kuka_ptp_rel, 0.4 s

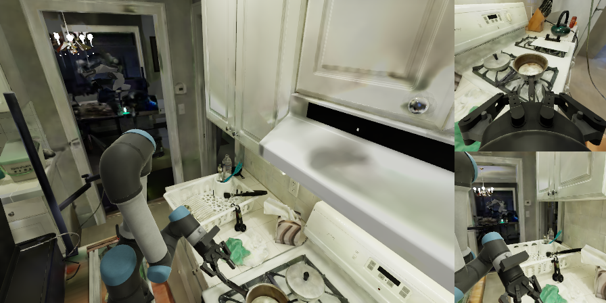R joints -226 -80 159 -218 -116 21, 284 -258 132, 16 -79 -59, -98 -19 0, 50. Camera -112 -642 917, 64 62 -45, 70 -72 0

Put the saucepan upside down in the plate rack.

PTP_REL {A1 -1.52, A2 6.67, A3 0.00, A4 -7.19, A5 1.51, A6 -1.36}
GRIP(50.3)
